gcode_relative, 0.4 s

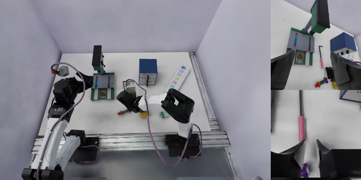R 288 12 48, 80 8 -59, 11 -99 1, 26. L 289 255 276, 96 -12 -24, 2 -87 49, 87. Camera -184 -2 954, 51 -2 -86, -3 -100 1

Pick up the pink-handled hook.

T1 G91 G1 X2.0 Y13.0 Z-5.2 A-2.0 B0.5 C1.4 S25.0
